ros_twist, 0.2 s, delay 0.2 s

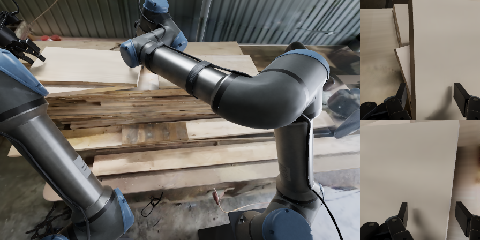R 709 133 317, 20 34 -92, 1 -94 -34, 61. L 744 570 304, 13 -36 -92, -13 -93 34, 62. Camera 25 43 849, 55 -13 -82, -10 -99 9

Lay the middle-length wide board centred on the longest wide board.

right_twist: {linear: {x: 0.000, y: 0.024, z: -0.005}, angular: {x: 0.00, y: 0.00, z: 0.00}}
right_gripper: {position: 0.062}
left_twist: {linear: {x: 0.000, y: -0.026, z: -0.004}, angular: {x: 0.00, y: 0.00, z: 0.00}}
left_gripper: {position: 0.062}
